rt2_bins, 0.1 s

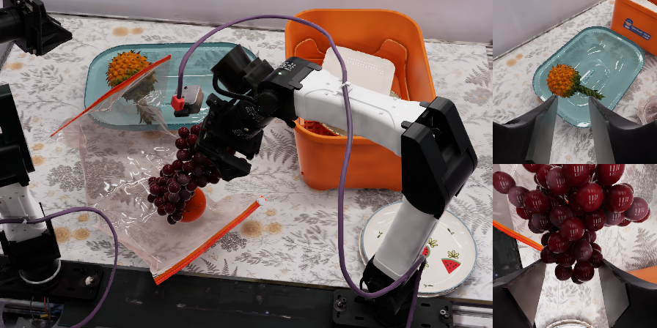R 167 -1 184, 14 55 -82, 99 -8 11, 62. L 358 324 290, 74 -65 -19, -66 -76 2, 34. Camera -694 -139 1145, 66 8 -74, 12 -99 0

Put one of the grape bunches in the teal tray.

0 128 128 128 128 128 128 196 128 128 128 128 128 128 160
